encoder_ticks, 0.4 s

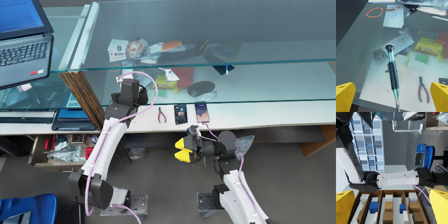R joints 9 42 22 22 -81 92, 147 -32 247, 0 100 1, 0 1 -100, 92. L joints -16 82 82 -38 -23 -16, 406 164 277, 81 16 -57, 19 -98 0, 91. Camera -132 -1 956, 54 0 -84, -4 -100 -3
2150,2531,2301,2304,1122,3097,92,1861,2979,2982,1613,1791,1864,91

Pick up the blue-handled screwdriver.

2150,2531,2301,2304,1122,3097,93,1852,2990,2968,1631,1767,1851,76
